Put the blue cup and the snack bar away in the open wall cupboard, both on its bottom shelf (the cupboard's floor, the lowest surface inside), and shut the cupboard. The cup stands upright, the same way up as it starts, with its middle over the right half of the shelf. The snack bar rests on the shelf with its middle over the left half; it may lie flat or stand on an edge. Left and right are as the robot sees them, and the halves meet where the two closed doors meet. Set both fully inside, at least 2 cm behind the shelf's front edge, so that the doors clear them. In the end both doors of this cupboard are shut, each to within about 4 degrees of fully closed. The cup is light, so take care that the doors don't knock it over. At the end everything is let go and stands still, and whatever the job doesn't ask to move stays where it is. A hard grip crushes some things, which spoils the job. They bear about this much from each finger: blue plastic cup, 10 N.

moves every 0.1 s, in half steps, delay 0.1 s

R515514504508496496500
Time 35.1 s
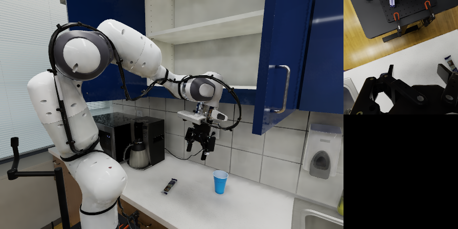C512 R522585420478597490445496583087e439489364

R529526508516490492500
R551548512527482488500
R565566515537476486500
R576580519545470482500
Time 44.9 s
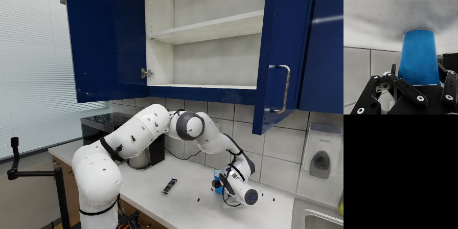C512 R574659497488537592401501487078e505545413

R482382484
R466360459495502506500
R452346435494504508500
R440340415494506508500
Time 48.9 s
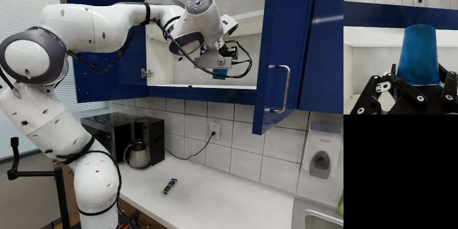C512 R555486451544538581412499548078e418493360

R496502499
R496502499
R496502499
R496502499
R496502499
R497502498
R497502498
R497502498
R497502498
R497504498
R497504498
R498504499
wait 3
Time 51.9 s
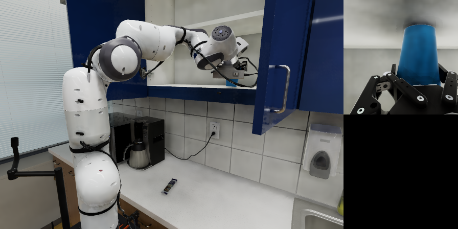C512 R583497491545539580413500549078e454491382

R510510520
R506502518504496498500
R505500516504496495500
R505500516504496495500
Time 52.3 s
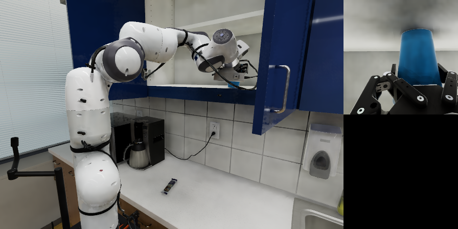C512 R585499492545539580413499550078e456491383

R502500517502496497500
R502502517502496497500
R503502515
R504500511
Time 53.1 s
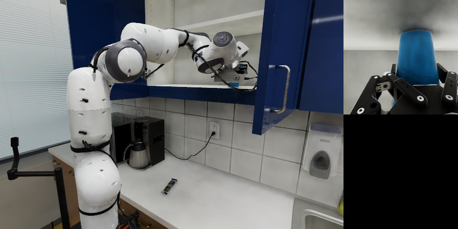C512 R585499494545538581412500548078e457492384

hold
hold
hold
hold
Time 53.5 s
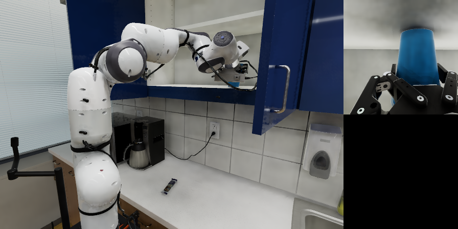C512 R585499494545537581412500548078e457492384

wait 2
R498502499500498503509
R498502499500498503509
R498500499499498502507
hold
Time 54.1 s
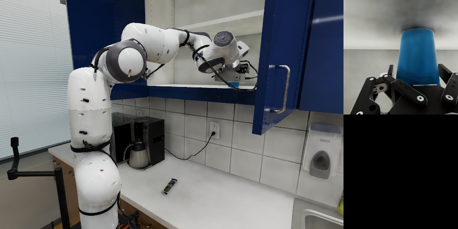C512 R586499494545537581412500548087e457492384

hold
hold
hold
hold
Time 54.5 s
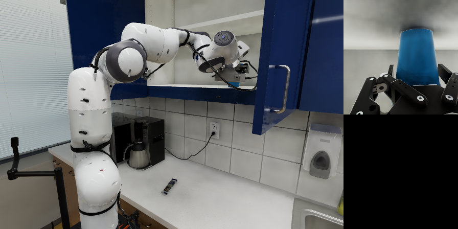C512 R585499494544538582412500548087e457492384

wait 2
R491500483
R481500465
R465498434
R446498410
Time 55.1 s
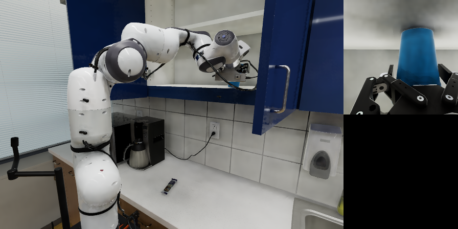C512 R585498493544538581412500548087e456492383

R422498378
R401500357502496501500
R385504339502492501500
R375508329500490500500
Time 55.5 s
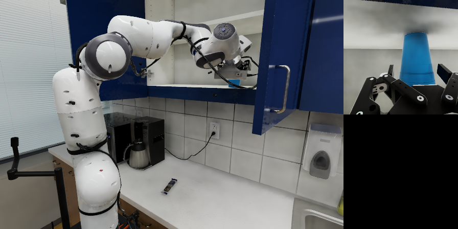C512 R580496478543538582412500547087e447490376

R368530331494486501500
R365550338492482501500
R377602378478478503500
R392646411463474502500
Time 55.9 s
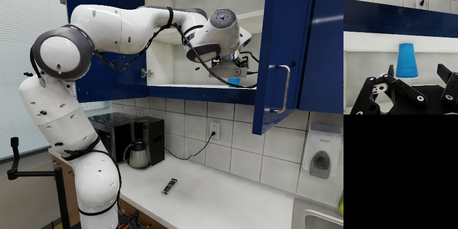C512 R563498452535541584408501538087e430490363

R415680456453472501500
R434696487448470502500
R449698501448470502500
R457696507446470501500
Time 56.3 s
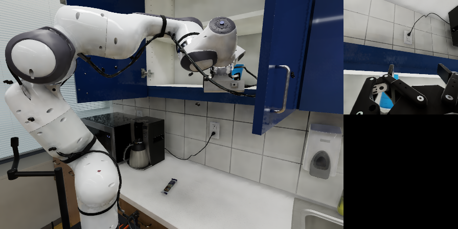C512 R553520447523559577403505525087e424491360

R460692509446470501500
R461690510447470499500
R461688510447470499500
R463686512449470501500
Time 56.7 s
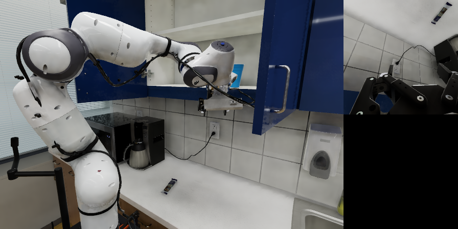C512 R547549448510579561401507507087e429490363

R460682515452474500500
R462680519456476498500
R456676527462484496500
R451674533465490496500
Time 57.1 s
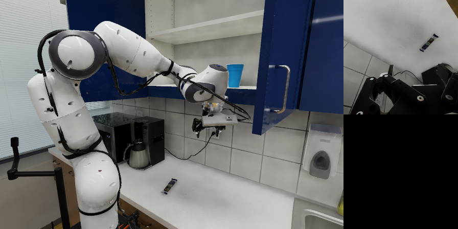C512 R540576450500592540400504491087e436489369

R441668540472502496500
R434664545478508496500
R427656552485518496500
R421652555491524495500
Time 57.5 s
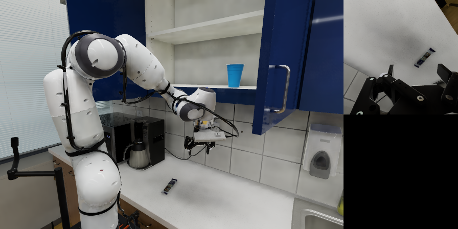C512 R529604458497597525401500489087e445489378

R415644563498530493500
R410638567503536492500
R402630573511544493500
R397626577516548495500
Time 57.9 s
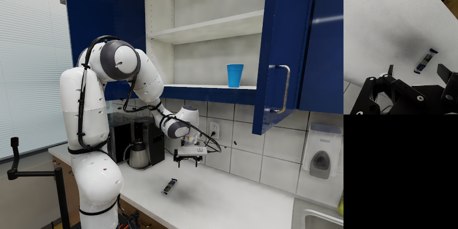C512 R518623467501597524400501501087e451491386

R396622578519552495500
R397622577521554496500
R406616571519552495500
R413610566518548496500
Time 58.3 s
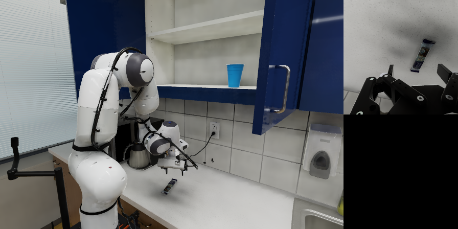C512 R501641480509595531403501524087e458497400

R431592555515542497500
R447574552515536497500
R474544536511526496500
R494520521508518496500
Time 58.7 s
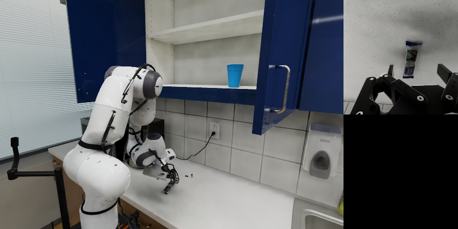C512 R488656488515593534409500541087e463506416

R505502509505512497500
R510490503505510497500
R510486500505508497500
R507488498504506495500
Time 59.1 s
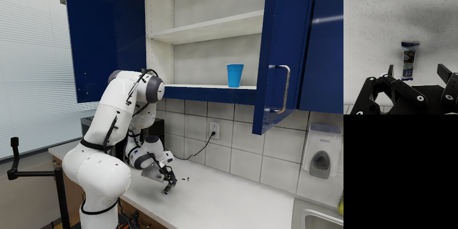C512 R488659490516592535410499544087e464510420

R504490495504506495500
R499492494
R494496495
R492498494
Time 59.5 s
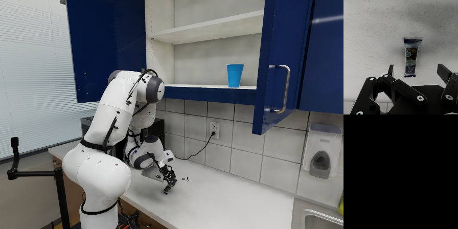C512 R489657490519591536412500547087e464510420

R495500493
R497500495
hold
hold
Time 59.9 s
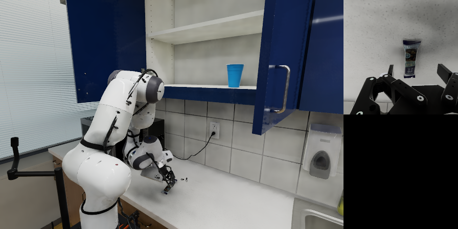C512 R488657489519591536412500547087e464510420

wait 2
R503514510500498500493
R506530518500498500493
R513554528500498500487
R519574540500498500492
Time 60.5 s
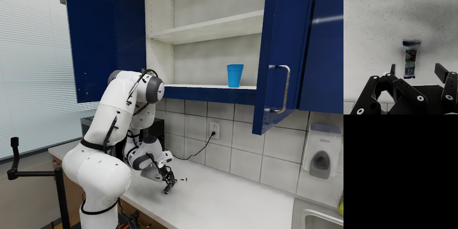C512 R488659490519591536412500547078e465512422

R524586544500498500490
R528590545
R528580539
R524566534
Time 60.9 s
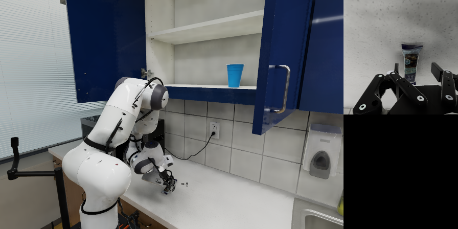C512 R489667493519592535412500547068e468518426

R519546528
R516528522
R514518518501496498460
R513512515501496498460
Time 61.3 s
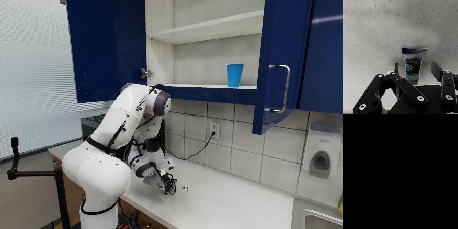C512 R490673495519592535412499548067e471523430

R513510513501496498460e497510510
R513512510501496498460e497510510
R511512506498498499460
R505512504498500499462
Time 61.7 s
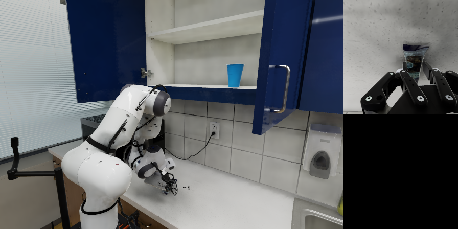C512 R492673497519591536411500546033e470524431

R499506504499500502471
R497508500499500502477
R497506498499500502477
R497506498499500502477
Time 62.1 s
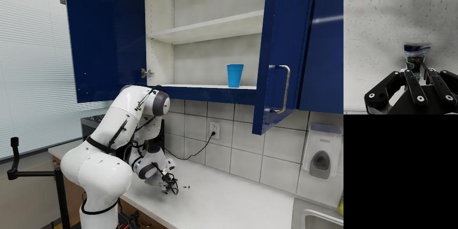C512 R492673497520591537411501546024e469524432

R497506498
R497506498
R497506498
R497506498
R497488498
R497470498
R495438496
R497406495499496502490
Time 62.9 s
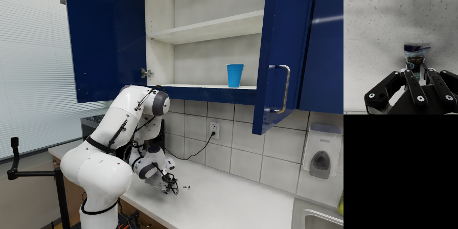C512 R492673497519591536411501546023e469523431

R491358485499484502490
R485322470497472500490
R480298454496460499490
R477286439494452498490
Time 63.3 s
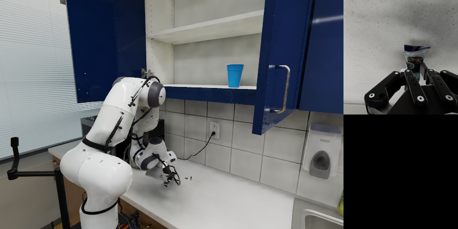C512 R491657500514592537407498538023e463511420

R477286429494446495490
R475290425494444495490
R475296425495444493490
R475300427496448492490
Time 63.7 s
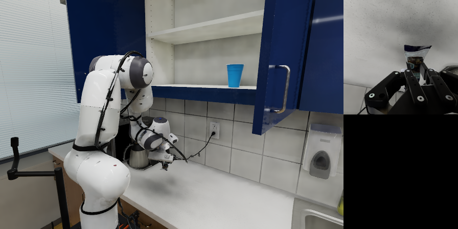C512 R489632497504593537401497517023e453496400

R473304433498454493490
R472308438501460493490
R480310444501468493490
R488312450501474493490
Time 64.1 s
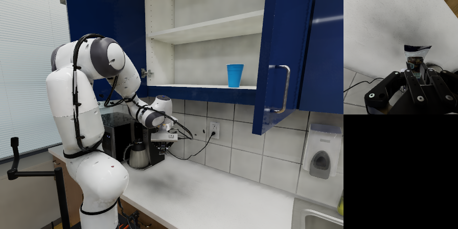C512 R485604490496594535400497496023e436490378

R495312458502482494490
R497314465502488494490
R501316470505498494490
R503318474504506495490
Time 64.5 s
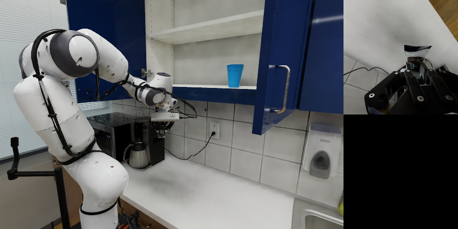C512 R484577485494594534401498488023e425491364

R503318480504518495490
R505318484504526495490
R507318488505532497490
R509320489505534497490
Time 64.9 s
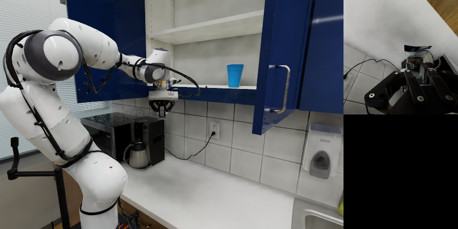C512 R485551482499593536400499498023e419492358

R507320491505536497490
R508320493504538498490
R505332497504536498490
R503344500504532498490
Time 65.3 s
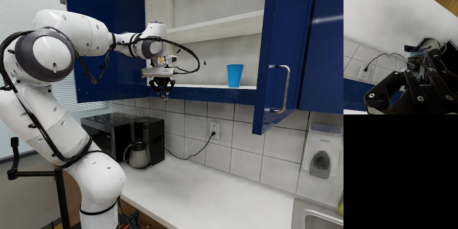C512 R488524479507592538402500518023e417493358

R502370507502526497490
R500394513501520498490
R496432518500512500490
R495462519
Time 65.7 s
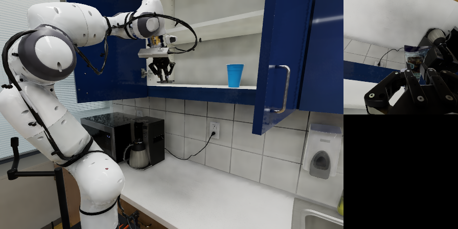C512 R489505477513591539406500533023e418493360

R492482519
R490492515
R487492513
R486492512
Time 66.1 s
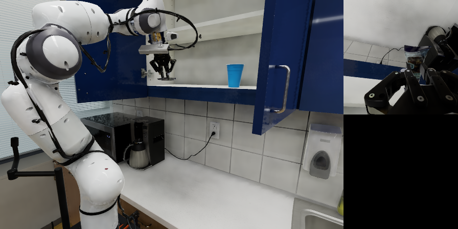C512 R490503478513591538407498536023e420492363

R485492509
R489494507
R496496502
hold
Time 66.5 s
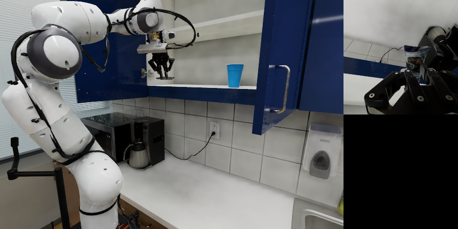C512 R489502480514591538406500535023e419492364

hold
hold
hold
hold
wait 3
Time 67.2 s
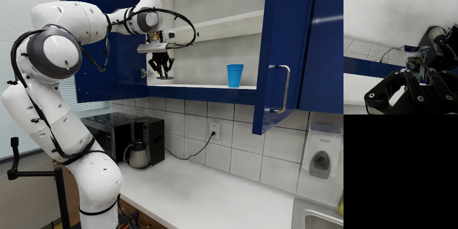C512 R489502480514591538406500535023e419492364

hold
hold
hold
hold
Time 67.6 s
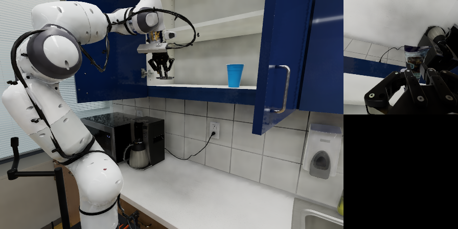C512 R489502480514591538406500534023e419492364

R512502517501500498490
R524504537504500498490
R544504567508500496490
R562502596511500496490
R578502624513500493490
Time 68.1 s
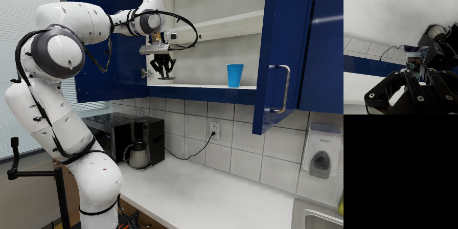C512 R492503483514591540406499534023e422491366

R589500643513500493490
R596498654515500491490
R601496657515502491490
R593498654513504493490
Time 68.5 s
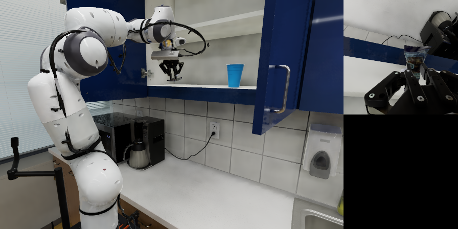C512 R503504501515587546405499532023e433490375

R585498651512506494490
R566502640509506495490
R552504632508506496490
R534506613507504498490
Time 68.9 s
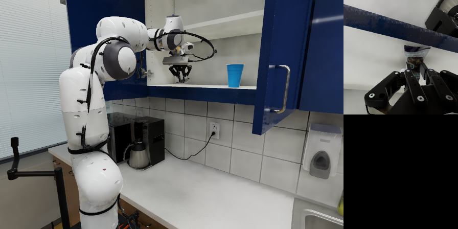C512 R516507519517585549405500532023e447491387

R523508594507504498490
R513508571505504497490
R507508553505506497490
R498500539504506495490
